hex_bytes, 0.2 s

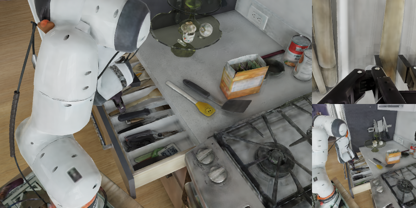R -137 885 750, 15 99 5, 46 -3 -89, 25. Camera 762, 1 75 66, 100 -1 0

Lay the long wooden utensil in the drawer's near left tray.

7FB804801804808806FFF
